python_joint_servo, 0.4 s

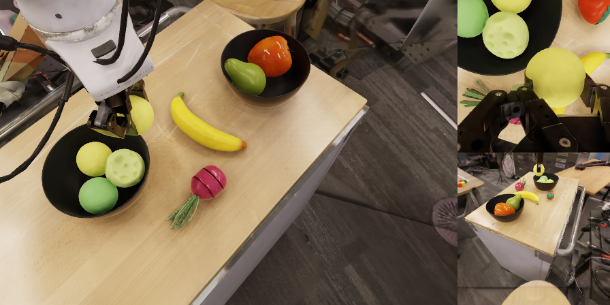R joints -9 11 1 -107 4 117 -40, 593 -73 133, -2 6 -100, -49 87 7, 49. Camera 879 -195 553, -30 35 -89, 76 65 0
arm.servo_j([-0.165, 0.200, 0.019, -1.870, 0.068, 2.037, -0.705])
arm.gripper.move(0.049)

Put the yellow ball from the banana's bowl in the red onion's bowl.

arm.servo_j([-0.327, 0.178, -0.050, -1.937, 0.170, 2.060, -1.281])
arm.gripper.move(0.009)
